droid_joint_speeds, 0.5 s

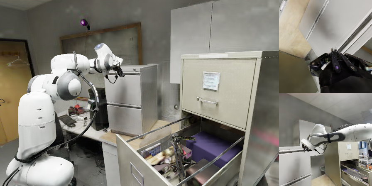R joints 20 9 -3 -83 -9 141 67, 751 209 626, 75 12 -64, 43 65 63, 10. Camera -150 -576 768, 80 55 -25, 56 -83 -4

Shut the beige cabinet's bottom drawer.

[-0.07, -0.39, -0.01, -0.45, 0.07, -0.06, -0.22, 0.89]
